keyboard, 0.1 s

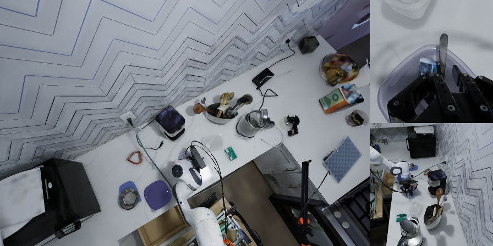R 86 1302 117, 37 91 21, 51 -1 -86, 26. Camera 1348, 0 95 30, 100 0 0

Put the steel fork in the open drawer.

> f1 x26
